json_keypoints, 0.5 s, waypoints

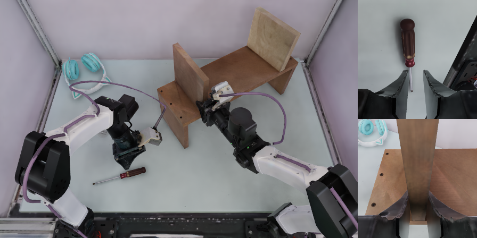R 355 -69 228, 85 53 -2, 53 -85 1, 19. L 207 179 82, -23 -28 -93, -93 -23 30, 21. Camera -174 -18 949, 54 2 -84, 1 -100 -2
{"right": {"points": [253.3, -132.8, 230.4, 344.3, -52.2, 228.0, 365.2, -85.4, 228.3]}, "left": {"points": [235.0, 212.6, 193.4, 188.3, 174.6, 87.6, 225.9, 183.8, 75.5]}}

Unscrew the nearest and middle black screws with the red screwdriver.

{"right": {"points": [253.2, -132.6, 230.6, 349.4, -60.3, 228.1, 360.1, -77.2, 228.2]}, "left": {"points": [241.6, 190.5, 176.3, 183.8, 168.8, 68.9, 241.6, 182.8, 52.6]}}
